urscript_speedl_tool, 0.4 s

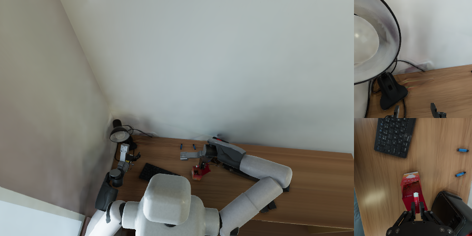R 176 1174 413, -7 100 5, 10 -4 99, 9. L -258 1235 514, 17 58 80, 98 0 -21, 70. Camera 1362, 2 84 54, 100 -3 0

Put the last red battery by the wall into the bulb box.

speedl(in_tool([-0.007, -0.018, -0.006, 0.02, -0.05, -0.07]), a=5) # right
rq_move(255) # right
speedl(in_tool([0.000, 0.000, 0.000, 0.00, 0.00, 0.00]), a=5) # left
rq_move(0) # left
